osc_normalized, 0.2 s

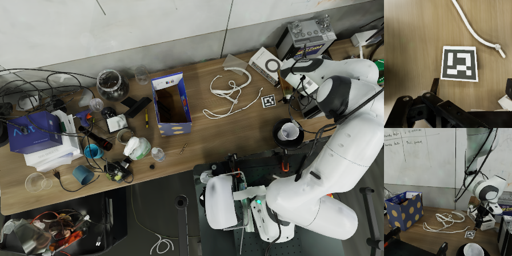R 550 -158 89, -1 30 -96, 100 8 1, 89. Camera 74 339 1309, 25 -1 -97, -7 -100 0

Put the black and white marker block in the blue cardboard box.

[-0.002, 0.003, -0.015, -0.003, 0.000, -0.009, -1.00]
